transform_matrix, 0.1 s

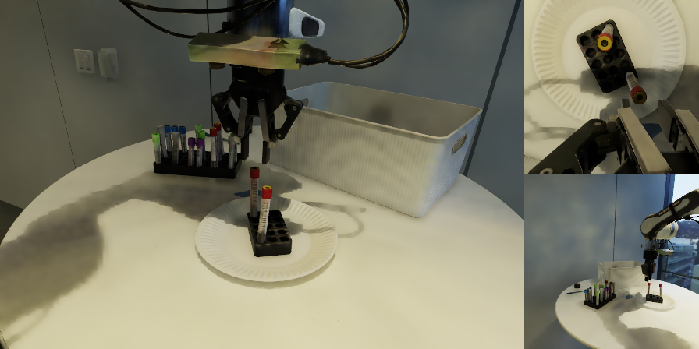R 413 -152 134, -1 1 -100, -11 99 1, 30. Camera -57 -355 346, 83 34 -44, 39 -92 3
matrix: -0.993 -0.115 -0.012 0.413 -0.115 0.993 0.010 -0.152 0.011 0.012 -1.000 0.134; gripper: 0.030

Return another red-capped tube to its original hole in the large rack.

matrix: -0.994 -0.106 -0.007 0.407 -0.106 0.994 0.002 -0.152 0.007 0.002 -1.000 0.134
